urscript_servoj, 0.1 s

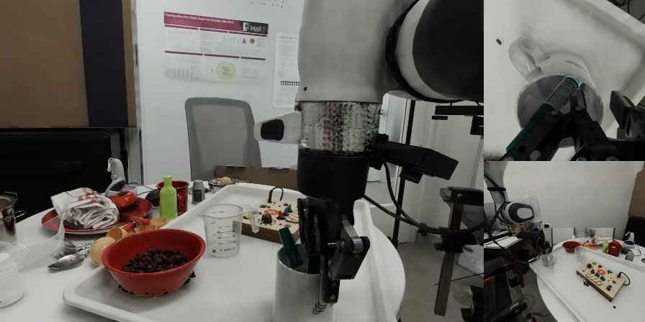R joints 31 29 -4 -146 11 175 -16, 396 180 87, 1 0 -100, -55 84 0, 29. Camera 358 505 293, 40 -90 -18, -91 -41 2
servoj([0.5401, 0.4990, -0.0754, -2.5455, 0.1926, 3.0479, -0.2859])
rq_move(167)

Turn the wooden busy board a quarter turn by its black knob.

servoj([0.6213, 0.3397, -0.1634, -2.5948, 0.1607, 2.9258, -0.2566])
rq_move(168)
